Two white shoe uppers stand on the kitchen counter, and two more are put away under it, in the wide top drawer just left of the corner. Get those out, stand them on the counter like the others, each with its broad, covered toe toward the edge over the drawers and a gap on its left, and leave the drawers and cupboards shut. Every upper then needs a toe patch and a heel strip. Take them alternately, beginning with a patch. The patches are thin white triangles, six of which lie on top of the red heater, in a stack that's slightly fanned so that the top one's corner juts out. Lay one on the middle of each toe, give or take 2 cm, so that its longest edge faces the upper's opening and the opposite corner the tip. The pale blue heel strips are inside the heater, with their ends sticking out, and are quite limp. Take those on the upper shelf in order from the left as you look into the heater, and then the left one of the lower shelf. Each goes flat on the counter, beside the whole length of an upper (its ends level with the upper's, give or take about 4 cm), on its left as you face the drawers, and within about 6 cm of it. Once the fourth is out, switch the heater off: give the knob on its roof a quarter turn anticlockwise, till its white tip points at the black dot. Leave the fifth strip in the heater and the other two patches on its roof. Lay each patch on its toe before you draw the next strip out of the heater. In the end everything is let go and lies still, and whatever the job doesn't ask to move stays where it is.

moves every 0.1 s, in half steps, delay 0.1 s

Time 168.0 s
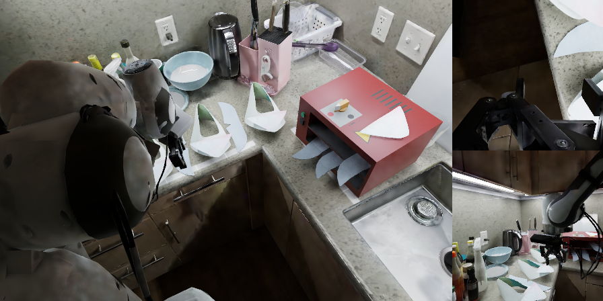C552 R448690382507600500483501599065e450561281

R593494473506486496500
R592494475506486496500
R592494475506486496500
R592494475506484496500
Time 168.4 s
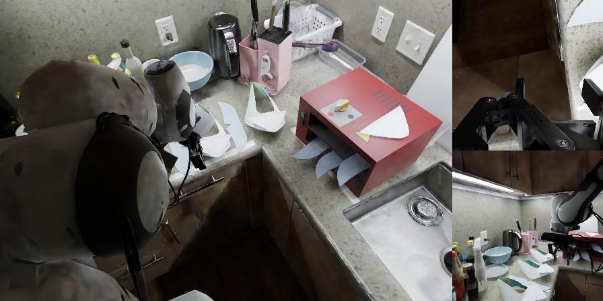C552 R462689380509600501478501598065e454560279

R590494475506484496500
R590494475506484496500
R588494476506486496500
R588496476506486496500
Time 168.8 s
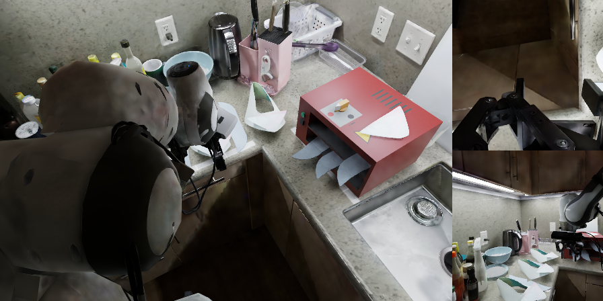C552 R477688378511599503472501596065e458560277

R588496476506486494500
R588496476504484493500
R587496478504484495500
R587496478504484495500
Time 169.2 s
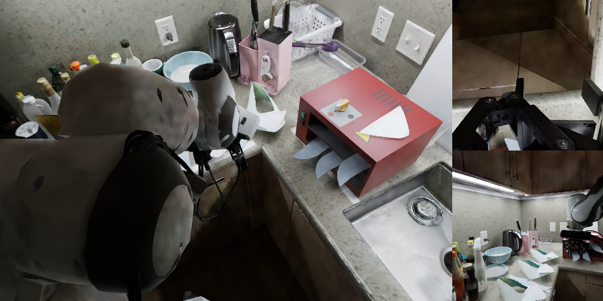C552 R491688375513599504467501595065e460559276

R588496480506484496500
R588498480506486496500
R588498480504486493500
R586500482504486493500
